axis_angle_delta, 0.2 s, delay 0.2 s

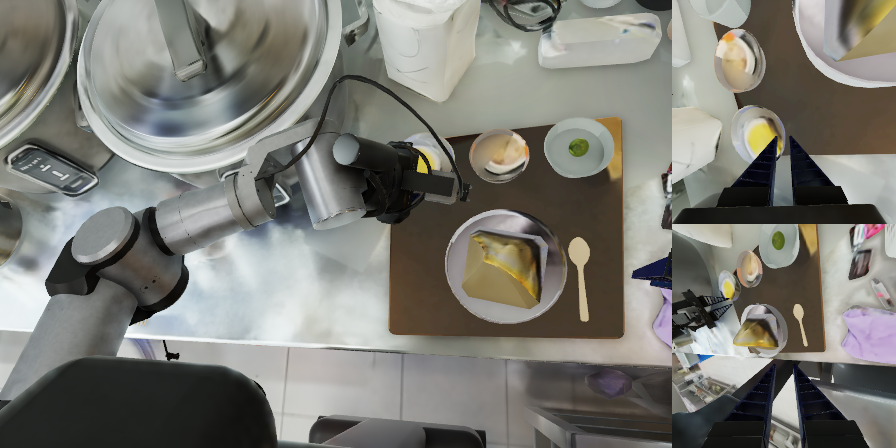R 278 -414 191, 18 47 -86, -21 -84 -50, 26. L 443 -127 60, 23 -35 -91, -94 16 -31, 20. Camera 158 -197 851, 26 24 -93, 6 -97 -23

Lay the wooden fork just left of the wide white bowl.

right position: 0.0 0.0 0.0; gripper: 2.6
left position: 0.1 0.2 0.1; rotation: 0.61 -0.46 0.65 0.5; gripper: 2.2
